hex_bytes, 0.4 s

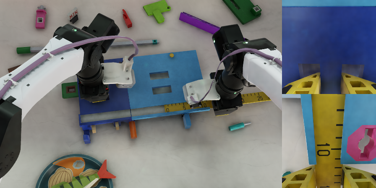R 226 823 344, -4 100 0, -17 0 98, 26. L -77 817 372, 10 99 5, 15 4 -99, 21. Camera 859, 4 91 41, 100 -4 0

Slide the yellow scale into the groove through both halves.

85780180A7FC804811BE0800800800800800800FFF
